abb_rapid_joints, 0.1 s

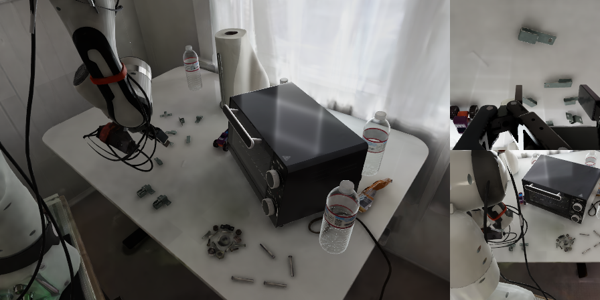R joints 9 18 23 -142 -124 167 130, 376 290 62, 43 17 -89, -36 93 0, 67. Camera 190 -541 647, 35 70 -62, 86 -51 -9
MoveAbsJ [8.7,18.0,22.6,-141.8,-124.5,166.5,130.1], vmax, fine, tool0;
g_MoveTo 66.6;

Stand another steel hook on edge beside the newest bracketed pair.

MoveAbsJ [9.0,23.9,25.8,-137.6,-131.4,159.2,137.4], vmax, fine, tool0;
g_MoveTo 66.1;
